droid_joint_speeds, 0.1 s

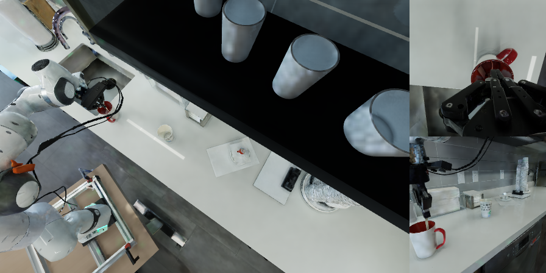R joints 11 15 41 -109 -18 121 -52, 419 448 151, 9 -4 -100, -93 -36 -7, 3. Camera 593 -266 982, 19 23 -95, 78 -63 0

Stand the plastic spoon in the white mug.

[0.05, -0.01, -0.06, 0.00, 0.02, 0.01, -0.01, 1.00]
